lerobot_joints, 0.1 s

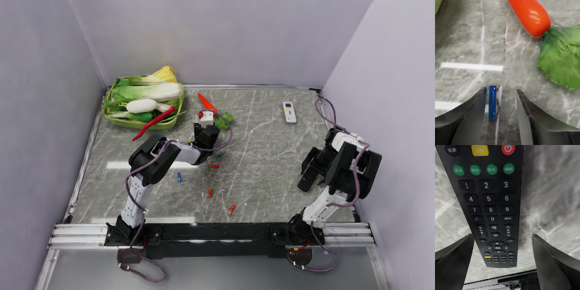R joints -26 101 61 -51 0 14, 238 -410 20, -1 1 -100, -63 -78 0, 75. L joints -40 124 66 31 -42 -18, 460 52 36, 94 7 -34, 8 -100 1, 39. Camera -181 20 953, 52 -3 -85, -1 -100 2
{"right_j1.pos": -25.9, "right_j2.pos": 101.4, "right_j3.pos": 60.5, "right_j4.pos": -50.9, "right_j5.pos": 0.4, "right_j6.pos": 13.8, "right_grip.pos": 84, "left_j1.pos": -40.2, "left_j2.pos": 124.1, "left_j3.pos": 65.6, "left_j4.pos": 31.4, "left_j5.pos": -41.5, "left_j6.pos": -18.3, "left_grip.pos": 43}

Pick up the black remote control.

{"right_j1.pos": -25.1, "right_j2.pos": 101.6, "right_j3.pos": 60.6, "right_j4.pos": -49.7, "right_j5.pos": 0.6, "right_j6.pos": 14.1, "right_grip.pos": 84, "left_j1.pos": -40.0, "left_j2.pos": 125.7, "left_j3.pos": 63.3, "left_j4.pos": 34.3, "left_j5.pos": -42.9, "left_j6.pos": -18.6, "left_grip.pos": 43}
